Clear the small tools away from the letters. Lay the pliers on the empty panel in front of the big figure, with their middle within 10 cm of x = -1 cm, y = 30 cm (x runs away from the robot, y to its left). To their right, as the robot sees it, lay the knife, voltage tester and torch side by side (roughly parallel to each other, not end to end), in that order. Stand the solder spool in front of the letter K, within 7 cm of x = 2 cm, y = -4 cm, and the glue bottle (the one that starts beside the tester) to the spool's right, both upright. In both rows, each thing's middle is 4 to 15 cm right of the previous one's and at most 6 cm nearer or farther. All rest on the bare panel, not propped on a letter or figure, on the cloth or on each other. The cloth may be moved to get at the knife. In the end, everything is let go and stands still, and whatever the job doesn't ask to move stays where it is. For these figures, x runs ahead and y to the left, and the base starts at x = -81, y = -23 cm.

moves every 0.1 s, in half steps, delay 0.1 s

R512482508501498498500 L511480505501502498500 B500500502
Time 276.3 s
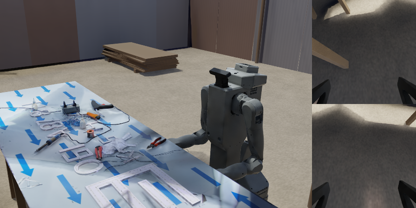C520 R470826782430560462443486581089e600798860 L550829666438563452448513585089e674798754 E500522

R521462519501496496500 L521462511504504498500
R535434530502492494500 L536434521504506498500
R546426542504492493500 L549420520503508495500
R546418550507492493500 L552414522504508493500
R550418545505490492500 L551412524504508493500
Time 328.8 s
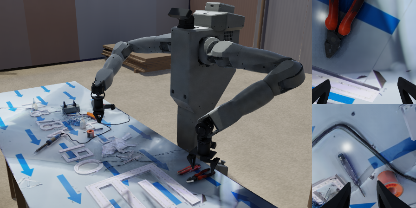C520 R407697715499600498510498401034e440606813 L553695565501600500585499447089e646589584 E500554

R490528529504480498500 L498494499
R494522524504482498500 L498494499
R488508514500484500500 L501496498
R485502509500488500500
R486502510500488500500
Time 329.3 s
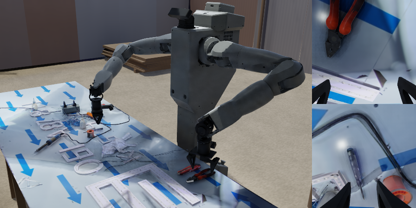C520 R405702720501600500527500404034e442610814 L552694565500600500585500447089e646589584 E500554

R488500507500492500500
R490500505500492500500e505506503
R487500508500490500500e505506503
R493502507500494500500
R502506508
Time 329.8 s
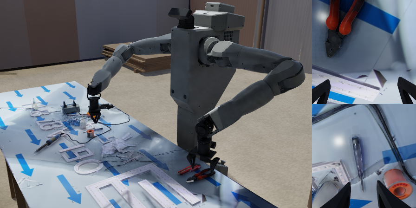C520 R400700720499600499534499406034e443610814 L552694565500600500585500447089e646589584 E500554

R503504507
hold
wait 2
R507502504
R510504507
R513504506
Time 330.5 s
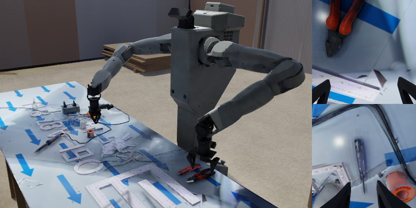C520 R401702721500600499535499406034e443611815 L552694565500600500585500447089e646589584 E500554

R516504505
R514504504
R514504504499502502500
R513502506
R514506504
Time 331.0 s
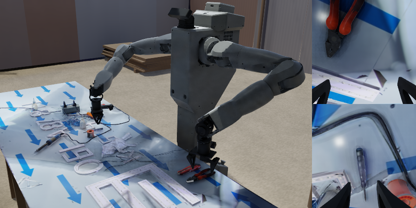C520 R404703723500600499535499406034e444611816 L552694565500600500585500447089e646589584 E500554

R509508504500502500500
R508510503
R509510501
R509510501
R511510502
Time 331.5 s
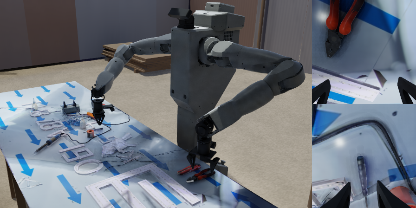C520 R406706724500600500534500406034e445611817 L552694565500600500585500447089e646589584 E500554

R512510500500502500500
R511508502
R509508501
R506508499
R503512499
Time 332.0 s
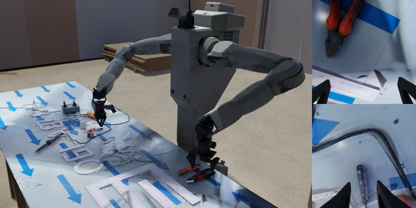C520 R408709725500600500533500406034e445612818 L552694565500600500585500447089e646589584 E500554

R501514498
R501514498
R499514497
R501512496
R502514494
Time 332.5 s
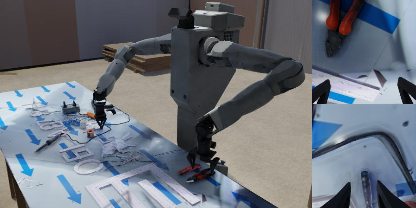C520 R408712726500600500533500406034e446613818 L552694565500600500585500447089e646589584 E500554

R502514494e505514496
R502514497e505514496
R506512499
R502508497
R499510494
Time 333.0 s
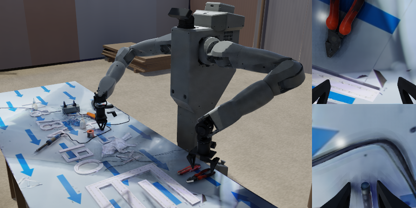C520 R409716727500600500533500405034e446616818 L552694565500600500585500447089e646589584 E500554

R500500500
R500500500500500500500
hold
hold
hold
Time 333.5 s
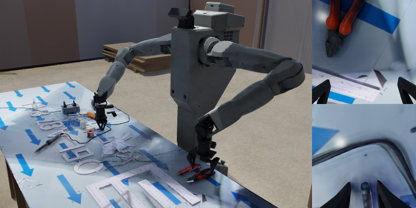C520 R409716727500600500533500406034e446616817 L552694565500600500585500447089e646589584 E500554

R495494497499498502500
R493490496
R482490488499492502500
R472492484499486502500
R467498481498486503500
R468500479498490503500
R481500485
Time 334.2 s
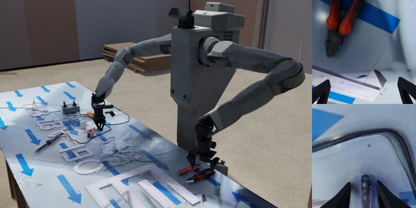C520 R406716725502600500542500409034e445616816 L552694565500600500585500447089e646589584 E500554

R484500487
R489500491498502503466
R493498493498500503466
R499496490496502502480
R502494489497502501491
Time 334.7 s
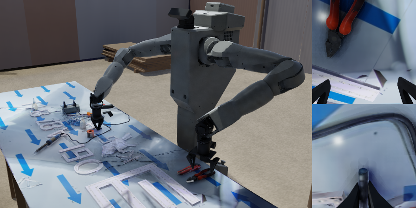C520 R403716725500600500543500410010e445616814 L552694565500600500585500447089e646589584 E500554

R503494495500500500491
R502494494500500500491
R502476494
R502458494
R503438492
R496424495
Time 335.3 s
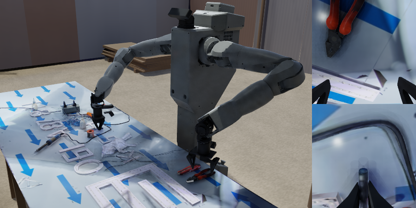C520 R406714724501600501543500410010e445616814 L552694565500600500585500447089e646589584 E500554

R489442498
R491470496
R499490497
R501494498
R501496498
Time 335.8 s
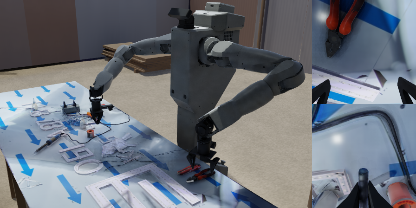C520 R403705723499600499542500409010e444612817 L552694565500600500585500447089e646589584 E500554

R502496497
R503496499
R500496500
R500496500
R501496498
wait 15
R516490487
R534482474
R550476461497498501491
R557478453
R561484451498496499491
R561488447
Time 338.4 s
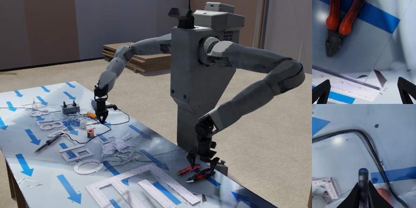C520 R413702717500600500543500410010e444613816 L552694565500600500585500447089e646589584 E500554

R558488447
R560492448
R562496449500496500491
R562498449
R564500449
